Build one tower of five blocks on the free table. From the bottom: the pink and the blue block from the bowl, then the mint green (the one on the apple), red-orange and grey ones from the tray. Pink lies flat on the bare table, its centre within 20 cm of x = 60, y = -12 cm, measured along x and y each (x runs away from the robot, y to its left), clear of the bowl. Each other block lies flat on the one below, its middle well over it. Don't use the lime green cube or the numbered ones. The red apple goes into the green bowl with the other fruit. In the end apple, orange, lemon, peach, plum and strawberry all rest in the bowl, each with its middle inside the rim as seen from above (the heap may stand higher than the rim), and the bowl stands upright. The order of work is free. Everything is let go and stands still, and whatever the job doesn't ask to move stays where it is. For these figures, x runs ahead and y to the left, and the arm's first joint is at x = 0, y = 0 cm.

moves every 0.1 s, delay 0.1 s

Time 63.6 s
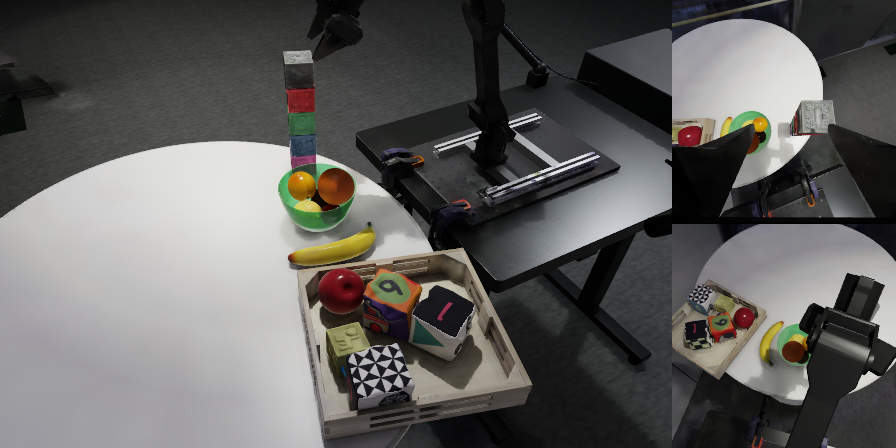C542 R486606490442581494486498599086

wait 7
R499502497500498499500
R495508486501492499500
R491516470502484499500
R488525455504476498500
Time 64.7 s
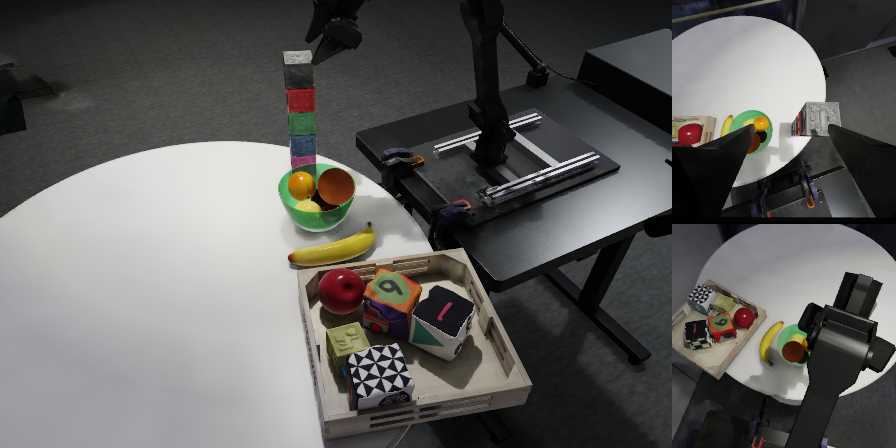C542 R485609487443582491480497598086

R488532443505470498500
R491537433506465499500
R496543426506461500500
R503547421505458501500
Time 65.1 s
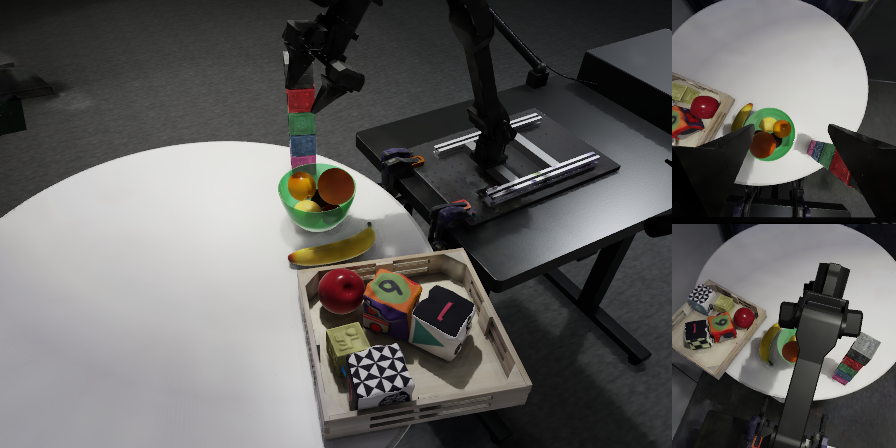C542 R481622463453584473441492580086

R511549421504458502500
R517550424503459503500
R523549429501460504500
R526545437500463505500
